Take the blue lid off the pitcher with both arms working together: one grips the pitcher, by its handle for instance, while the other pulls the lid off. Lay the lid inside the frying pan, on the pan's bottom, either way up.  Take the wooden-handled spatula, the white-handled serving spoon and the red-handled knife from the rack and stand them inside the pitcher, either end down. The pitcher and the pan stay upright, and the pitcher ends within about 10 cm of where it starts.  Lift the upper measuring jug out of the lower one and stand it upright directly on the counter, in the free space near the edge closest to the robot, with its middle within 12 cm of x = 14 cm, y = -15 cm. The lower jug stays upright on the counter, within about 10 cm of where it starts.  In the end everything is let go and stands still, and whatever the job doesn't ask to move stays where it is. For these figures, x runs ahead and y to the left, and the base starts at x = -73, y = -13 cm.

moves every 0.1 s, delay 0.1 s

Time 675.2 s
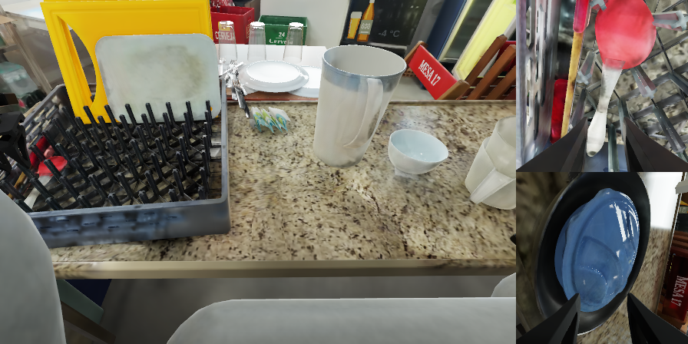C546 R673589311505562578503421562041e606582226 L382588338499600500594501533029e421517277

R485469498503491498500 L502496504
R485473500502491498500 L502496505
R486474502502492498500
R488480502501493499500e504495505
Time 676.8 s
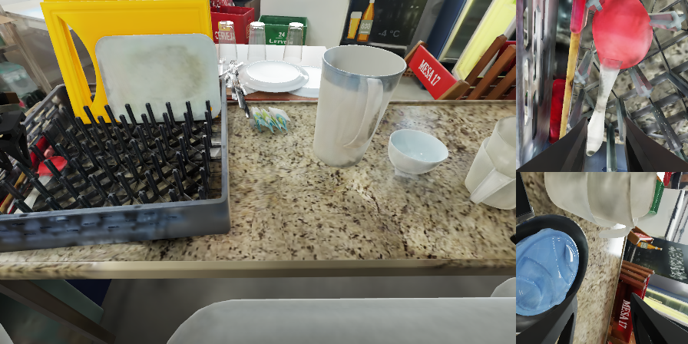C546 R660563312487552584484415550044e610576227 L383587339499600501594500533029e426513280

L498500498
hold
hold
hold
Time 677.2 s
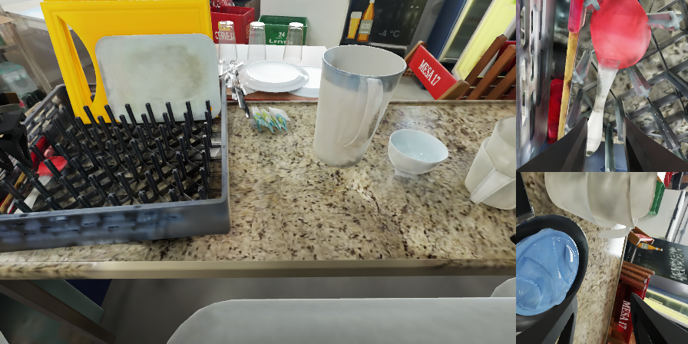C546 R660563311487553584484415551044e610576227 L383587339500600501594499533029e427513280

hold
hold
L499507501
L498513502
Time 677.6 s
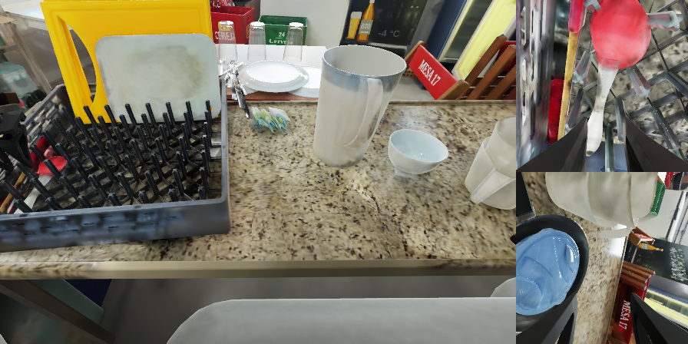C546 R661563311487553584484415551044e611576227 L383587339500600501594499533029e427513281

L499519501
L500522499
L500515498
L499512498
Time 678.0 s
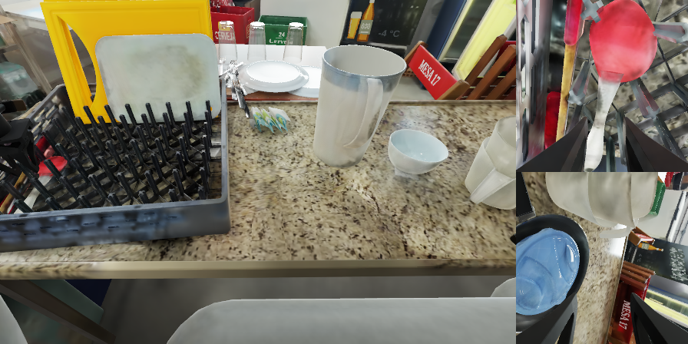C546 R661563311487553584484415551044e611576227 L383593340500600502594500533029e427515282

L499511498e503504504
L499510497
L501507500
L501507500
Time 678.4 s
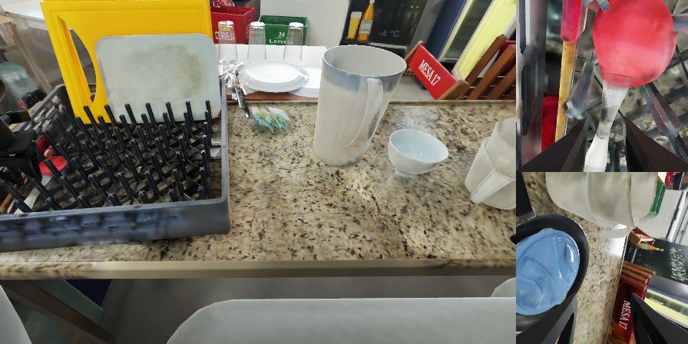C546 R661563311487553584484415551044e611576227 L382598339499600501594501533029e427517283

L500505499
L499506498
L499506498
L500506498
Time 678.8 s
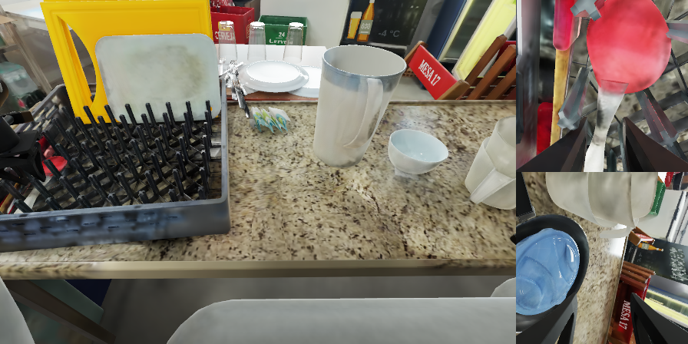C546 R661563311487553584484415551044e611576227 L383599340500600502595500533029e427518283

L500504498
L499503499499500500495
L499503499499500500495
L501503499
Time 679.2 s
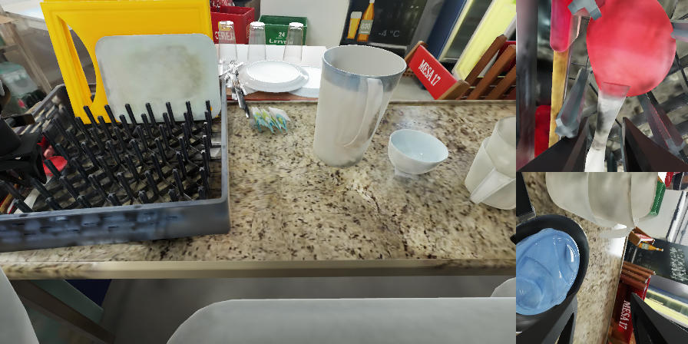C546 R661563311487553584484415551044e611576227 L382600340500600502594500533026e427518283

L502502500
L501502499
L501502499
L501502499e504500503
L501502499e504500503
hold
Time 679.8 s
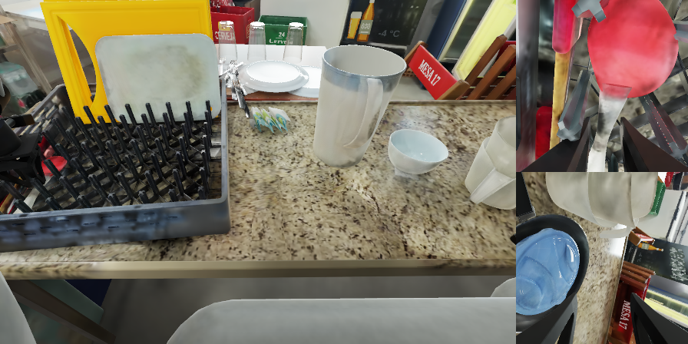C546 R661563311487553584484415551044e611576227 L382600340500600501594500533024e428518284

L501502500
L500502498
L500502498
hold
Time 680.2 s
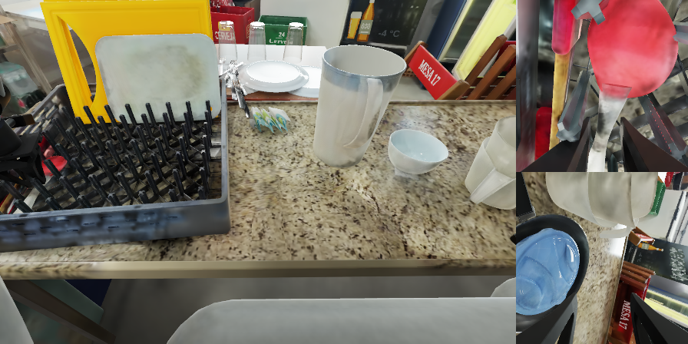C546 R661563311487553584484415551044e611576227 L382600340500600502594500533024e428518284

hold
R488494508502496497500 L500501499500502500476
R477489517504492495500 L500500499499504500476
R470485522505489494500 L500500500499504500489
R482490514503493497500 L502500501500503499500
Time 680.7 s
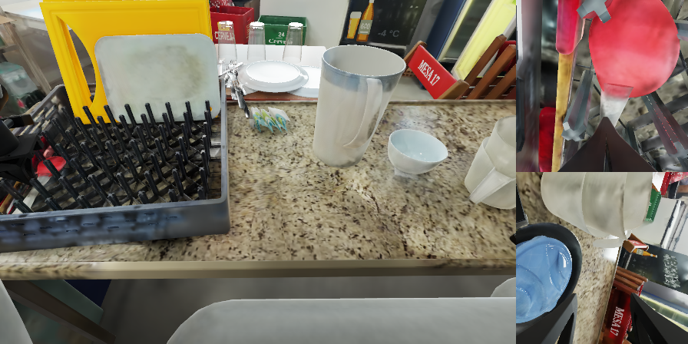C546 R655562315483552584477415548044e611576227 L381600339500600501595500531000e428518284

R482488515503493496500 L502500502500503500500
R476486519504491495500 L502499502500504500500
R469483524505489494500 L502499502500505500500
R481487515503493496500 L502499502501503499500
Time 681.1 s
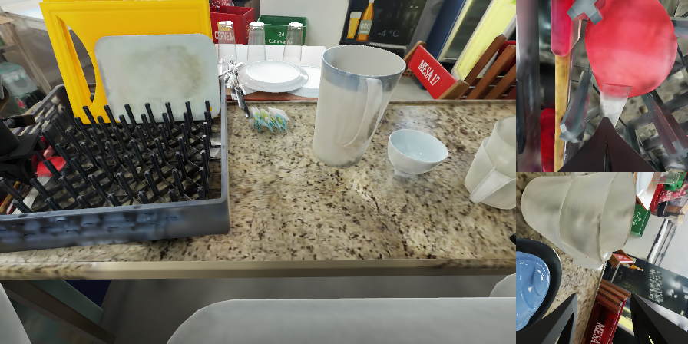C546 R647558321476549584468415541044e612575229 L381600339499600501596500528000e428518284

R481488514503493496500 L502498502501503499500
R476486518504491495500 L501497502501503500500
R470483523505489494500 L501496502500503500500
R480487515503493496500 L500496502
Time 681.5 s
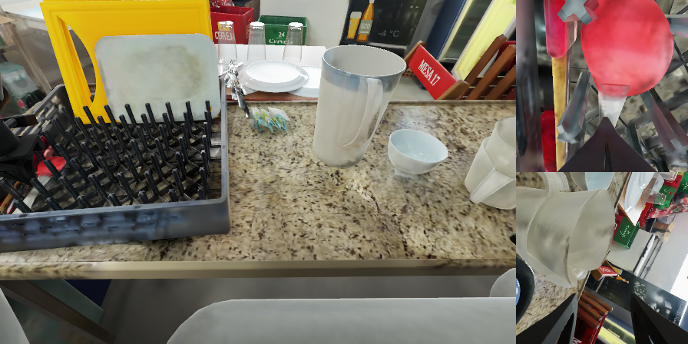C546 R638554327469547583459415533044e613574233 L382600339500600501597500525000e428518283

R480488514503493496500 L501491502501502500500
R475486518504491495500 L502486502501503499500
R469484522505489494500 L501482503501504500500
R480485514504493496500 L499485502
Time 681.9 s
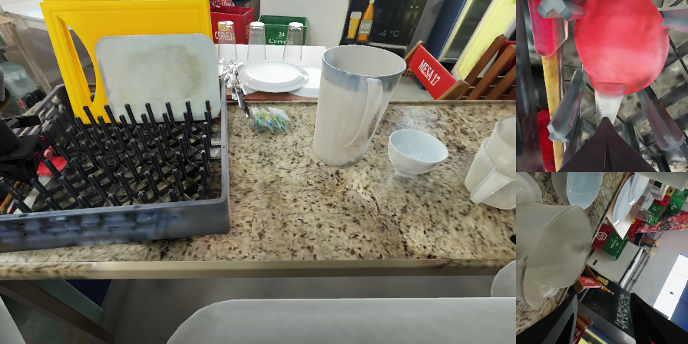C546 R629551334463546581451417525044e615572237 L382600339501600500598499521000e428517283

R481487514504493496500 L500478504502502500500
R476486518504491495500 L499472502
R469484522504489494500 L499466502501502500500
R479485513504493496500 L499475502
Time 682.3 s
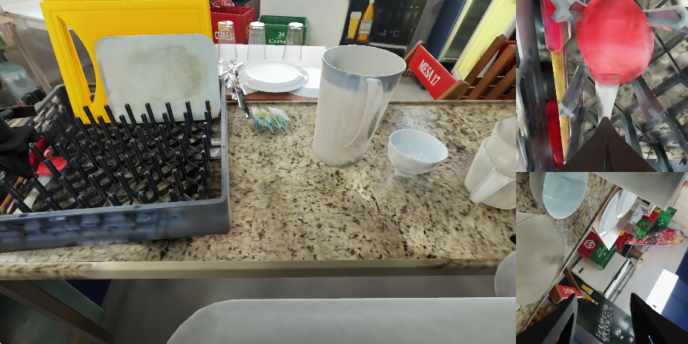C546 R620547340456545578444419515044e617569242 L382594339501600500598499518000e428514282

R480486513504493496500 L501474502
R476486517505491495500 L501468501
R470482521505489494500 L501464501
R480483512504493496500 L502472504
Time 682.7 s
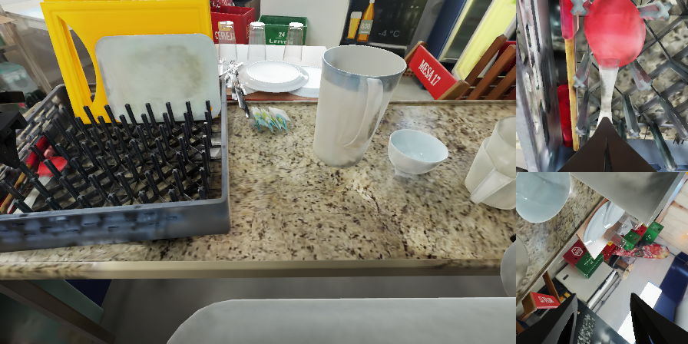C546 R612543346450544575439421505044e619565248 L382585339501600499599499516000e429510281

R480484512504493495500 L504476505503500499500
R475485517505491495500 L506474505503500497500e510488500
R469482520505489494500 L509471506503500496500e512487501
R480481511505493496500e504479509 L507475509504500498500
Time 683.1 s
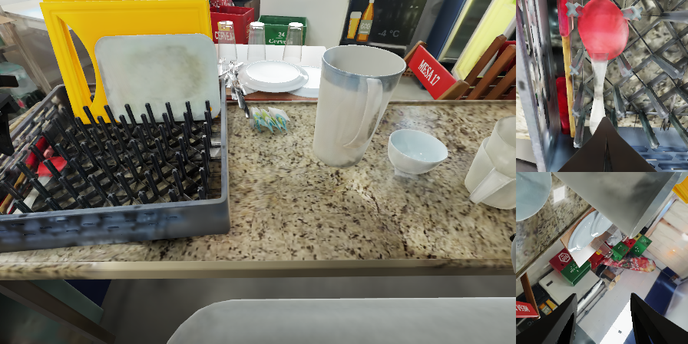C546 R603540353444544570434425495044e620559254 L384578339504600500599496516000e432507280

R479483510505494496500e504480507 L513479512506501496500
R473487515503493495500 L518480513507501492500
R467491518502492495500 L522480514507502490500
R467483513505494497500 L523480516508502491500
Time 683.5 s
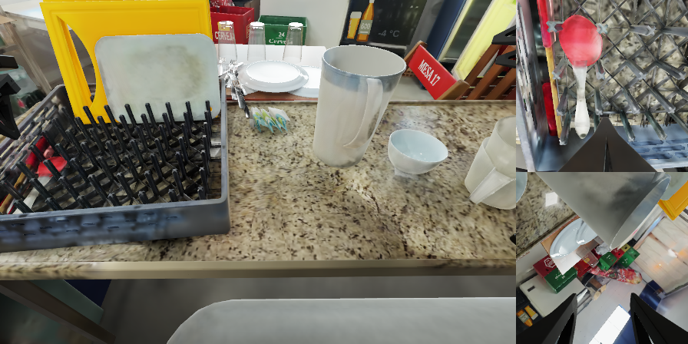C546 R593537358440545565431429486044e621552259 L390572343512599506598487515000e434504280

R463482509505496498500 L525479518509503490500
R463490508503497499500 L525480517509503490500
R463496506 L525481516508502490500
R463494505 L524481516508502490500
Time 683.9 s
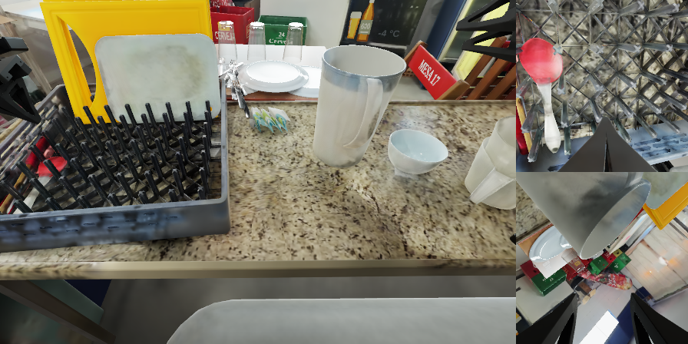C546 R579533362438545564430432479044e621548263 L399567350526595515596472510000e434503279

R462496504 L525480516509503489500
R476497502 L515485511506502493500
R476496502e501492502 L515484510506502494500e504495500
R469495505e500489503 L520483514507502492500
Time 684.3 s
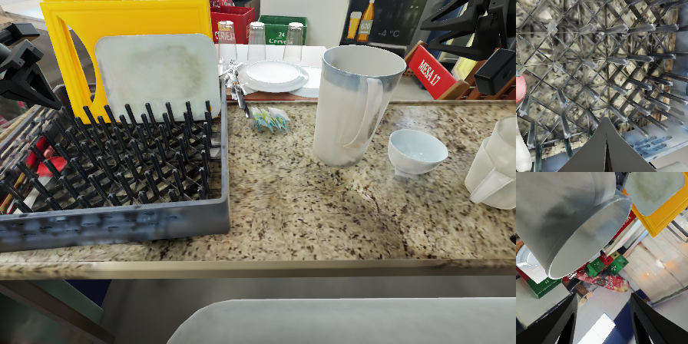C546 R567533364438545564430432479044e621548264 L407563355539590522591459505000e434502279

R459496502 L525479517508502490500
R476494501 L517484512506502493500
R477494502 L515485510506502494500
R470495504 L520482513508502491500
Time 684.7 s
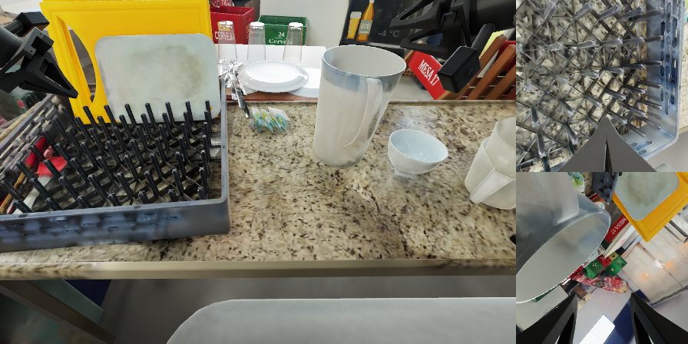C546 R556533365437544564431431479044e621545266 L415559359548583527587450499000e435501280

R460495502 L524481516509502490500
R475491502 L512487509505501495500
R476491502 L514487509505502494500
R469494504 L520484512507502491500
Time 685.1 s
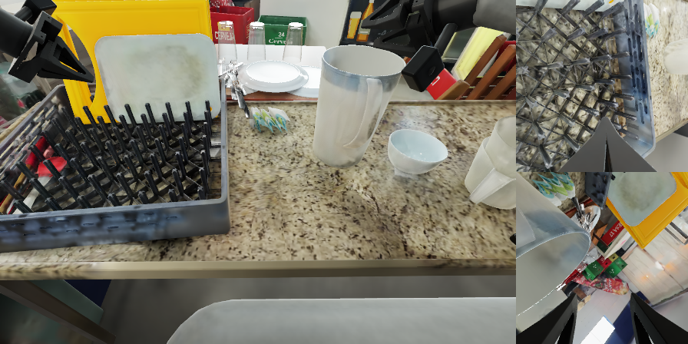C546 R545533366437545564430432480044e619543269 L422554364558574533580441493000e435501280

R460495502 L525482515508502489500
R474490501 L514487509505502495500
R474489502 L513488509505502495500
R468493504 L520484513507502491500
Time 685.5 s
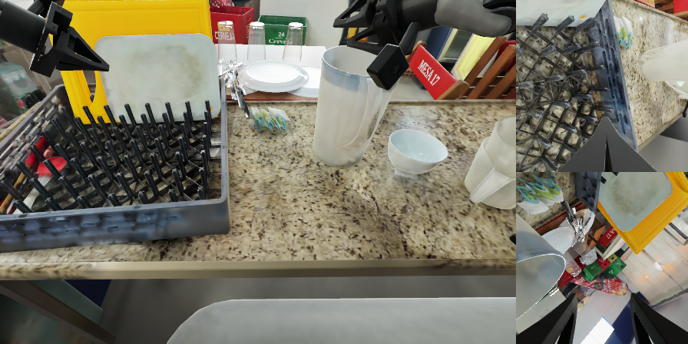C546 R534534368438545564430432480044e616545275 L429550369567565537573433486000e435502280

R459493502 L526482515508502489500
R474490501 L516488509505502495500
R473490500 L514488508505502495500
R468494503 L517484511506502493500
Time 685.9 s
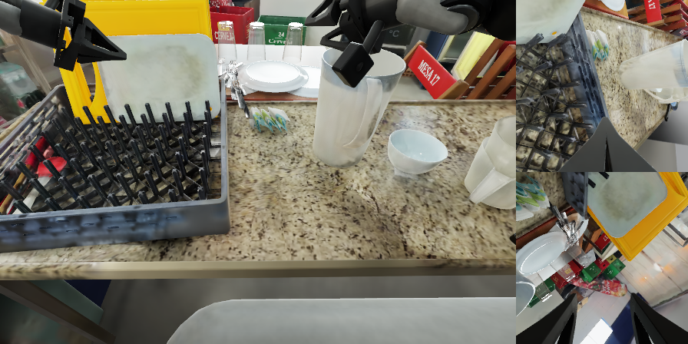C546 R522534369438545564430432480044e611547282 L437546373574553540564426479000e434503281

R459494501 L521483513507502491500
R475490501 L514488508505501495500
R476493499503499499500 L508492505503501498500
R471499499503500497500 L507491505503501498500
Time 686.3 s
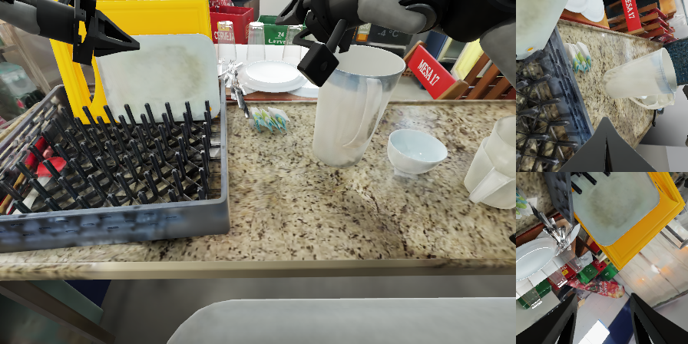C546 R510534369437545564430432478044e605549289 L443543377580544541557422474000e434504282

R461500494503498498500 L509489506504501496500
R463497492505498498500 L506491504503501498500
R464500489506498497500 L502492501
R464502487506498496500e484496512 L502492501
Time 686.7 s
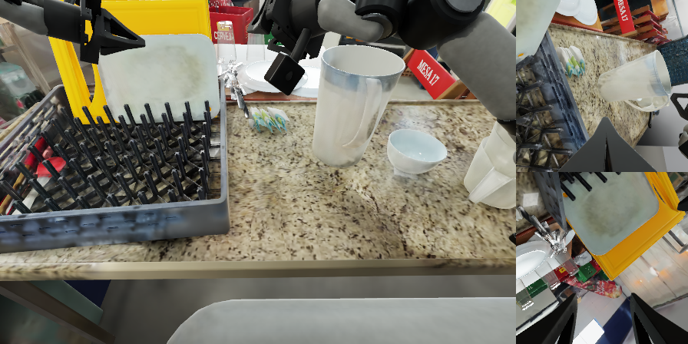C546 R498537368439546565426437475044e599551294 L445542378581540542554421471000e435505283

R476497490504498498500e491493508 L500492501
R477494491505498498500 L500493500
R471498491506499496500 L502492500
R462504485505497496500 L500495500
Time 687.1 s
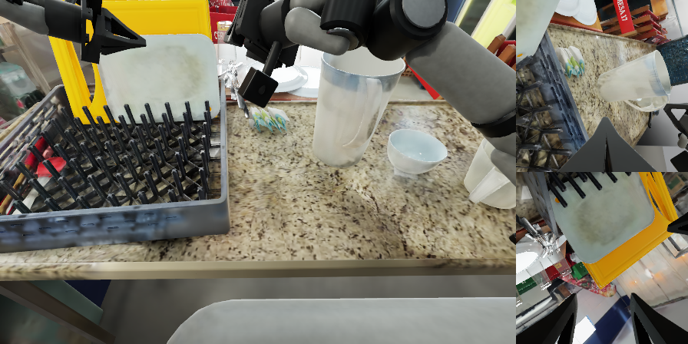C546 R488539364441546566424443471044e594551297 L446542378582540541554421471000e435505283

R476497491504498499500 L499497500
R478498493504499498500 L499498500
R472502492505500496500 L500498500
R463504485504498496500 L500498500
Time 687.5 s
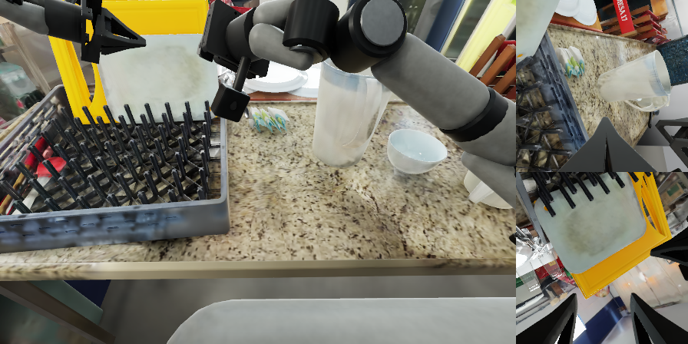C546 R477542360442546567421448467044e587551301 L446542378582540542554421471000e435505283

R476496491504498499500e486491508
R481496494504499499500e489490506
R481498495504499498500
R478500492503498497500
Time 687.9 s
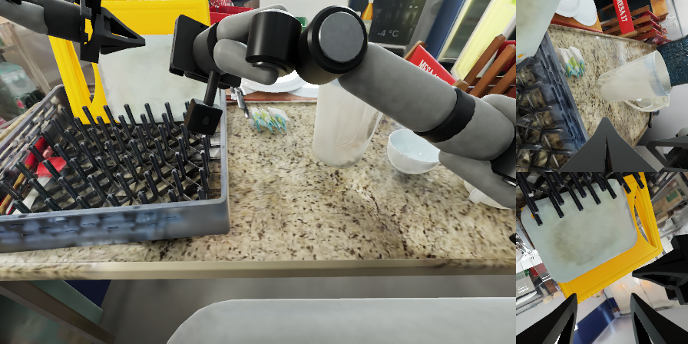C546 R468545356442546568420453463044e581550304 L445542378581540542554421471000e435504283

R481496493503499498500
R485496495503499499500
R489497496
R491497497502500500500
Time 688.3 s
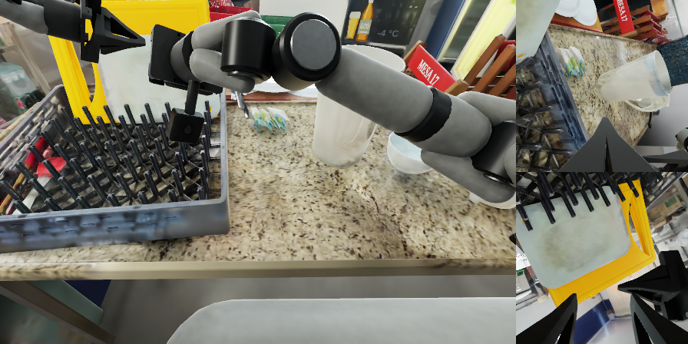C546 R462546354443546568419456461044e576549306 L445542378581540542554421471000e435504283

R491496497503500500500
R490496496
R491496497502499500500
R491497497
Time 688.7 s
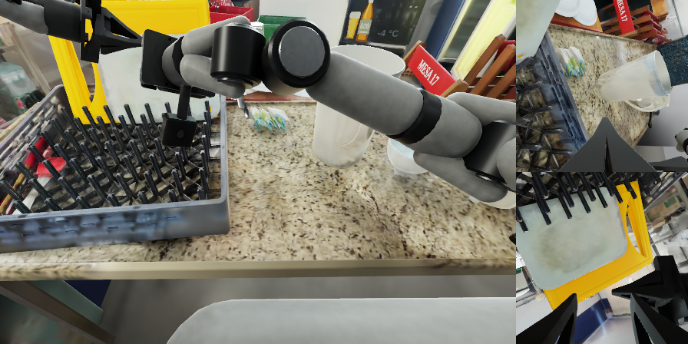C546 R459547353443546568419458460044e574549306 L445542378581540542554421471000e435504283

R493496497502500499500
R496496498
R498494499
R498495499
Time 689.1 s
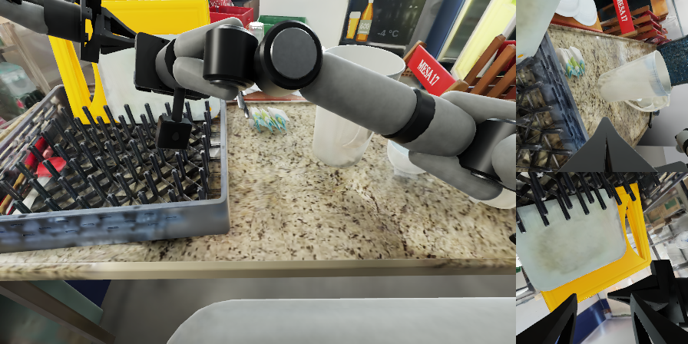C546 R457547352443546569418459460044e573549307 L445542378581540542554421471000e435504283

R498495500
R498495500
R498496499
R499498499
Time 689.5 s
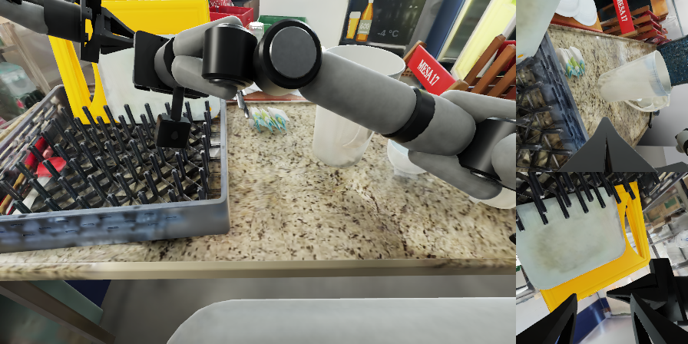C546 R457547352443545569418459459044e573549307 L445542378581540542554421471000e435504283

hold
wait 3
L488505493496498505531
L476512486492496510531
L475511485492496509523
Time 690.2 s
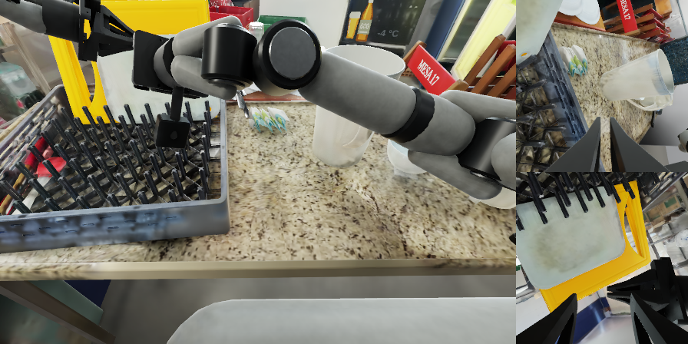C546 R457547352443545569418459459044e572549307 L444543377579545541558423473016e435504282

L475511485492495509500
L473514483491495510500
L475511485492496509500
L475510484492496509500
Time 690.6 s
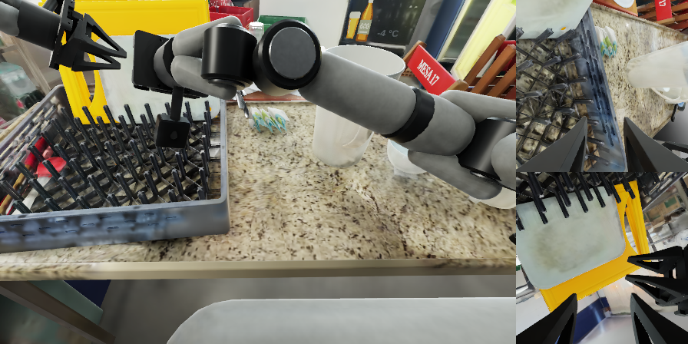C546 R457547352443545569418459459044e572549307 L434549371570560539569430485029e434502280

L473512482491495510500
L477510485493495508500
L475510485492495509500
L471513482491495511500
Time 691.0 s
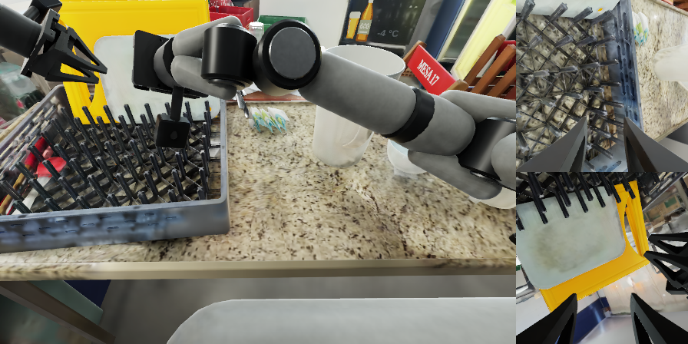C546 R457547352443545569418459459044e572549307 L424554365558573536579439496029e434501279

L476510485492495509500
L477511485492495509500
L473513482491495511500
L477511484492495509500
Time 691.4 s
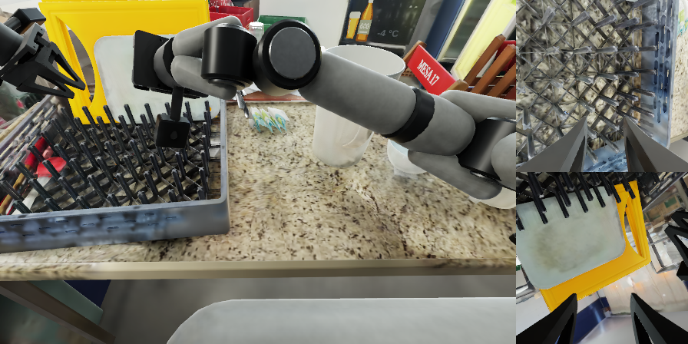C546 R457547352443545569418459459044e572549307 L414559359545584530587451506029e435501279

L477510485492495509500
L473513483491495511500
L477512485492495509500
L477512484492495509500
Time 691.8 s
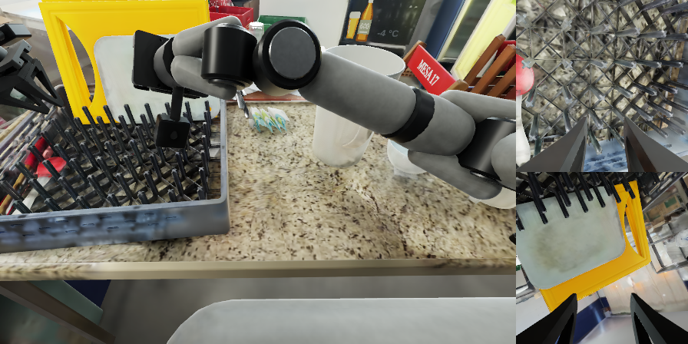C546 R457547352443545569418459459044e572549307 L404563353531592523592465516029e435501279

L473514481490495511500
L477512483492495509500
L477513484492495509500
L474515482491494510500e505508510
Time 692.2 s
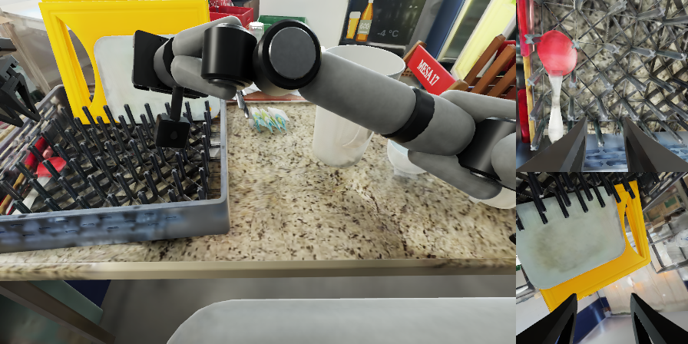C546 R457547352443545569418459459044e572549307 L394567347516598514595481524029e436503281

L477514483491495508500
L484519488494497506500
L487526491494497506500
L488532491495497505500
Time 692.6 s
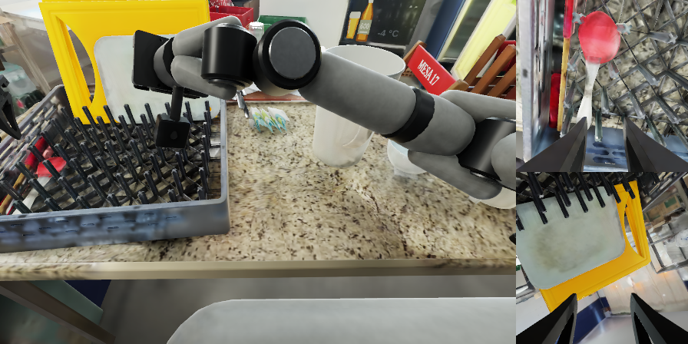C546 R457547352443545569418459459044e572549307 L385574341503600504595496531029e436506283

L495531495498499502500
L499521498
L498517497
L498515497
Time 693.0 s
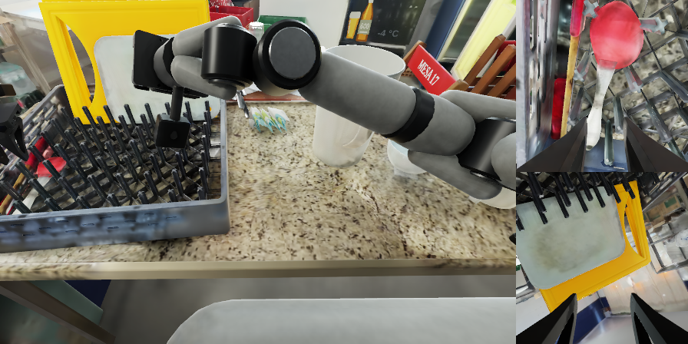C546 R457547352443545569418459459044e572549307 L383584339499600502595500532029e434510284

L500515498
L500509498
L500507499
L500507499e502504504
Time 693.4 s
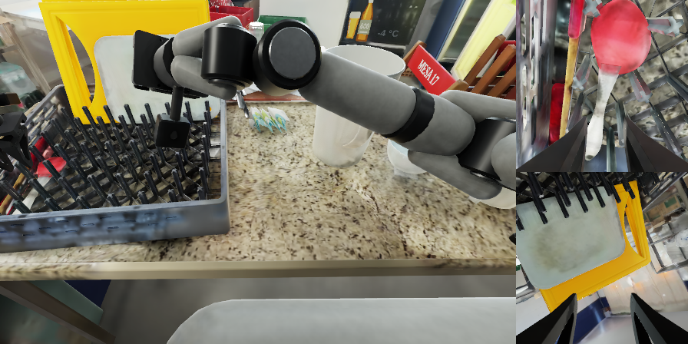C546 R457547352443545569418459459044e572549307 L383588339499600502595501532029e433512284

L500509499
L501507500
L502506502
L500506500
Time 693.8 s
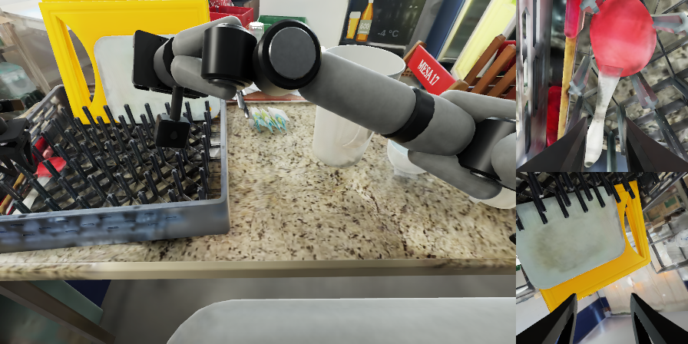C546 R457547352443545569418459459044e572549307 L383591339499600501595500532029e433513285

L500505499
L500503499
L500501500
hold
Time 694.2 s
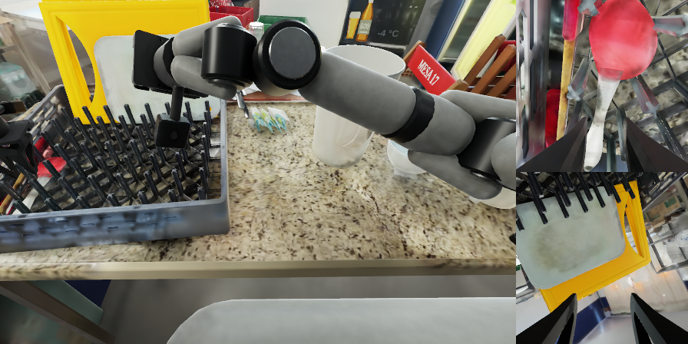C546 R457547352443545569418459459044e572549307 L383592339499600501595500532029e433513285

L500506499
L500512498
L500514498
L499513497499499500500
L500507499
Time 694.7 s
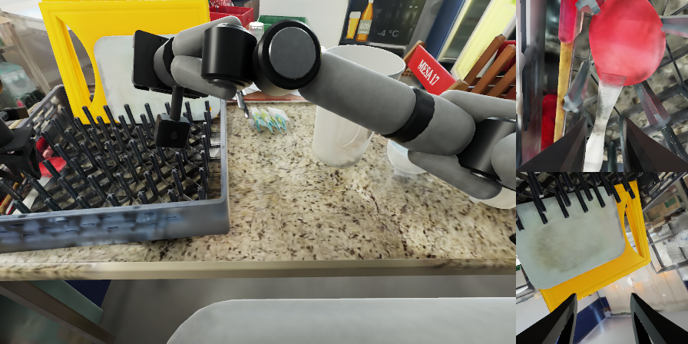C546 R457547352443545569418459459044e572549307 L382596339499600501595500533029e433515285

L500506500
L501506500
L501506500
L499505499
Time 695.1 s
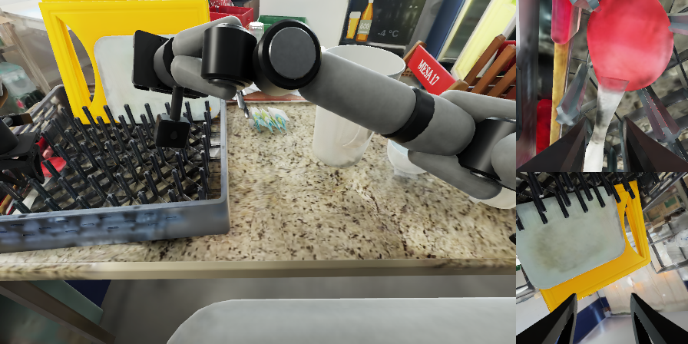C546 R457547352443545569418459459044e572549307 L383599338499600501594500533029e432516286

L499506499
L500505499
L500504499
L499504499500499500494
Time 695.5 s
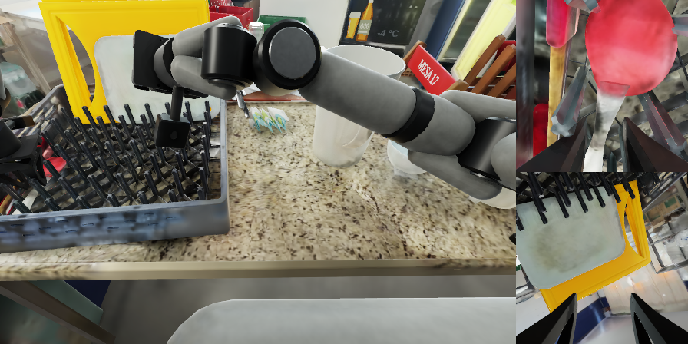C546 R457547352443545569418459459044e572549307 L383601339499600501594500533029e432517286

L499504499500500500494
L500503499
L500502499
hold
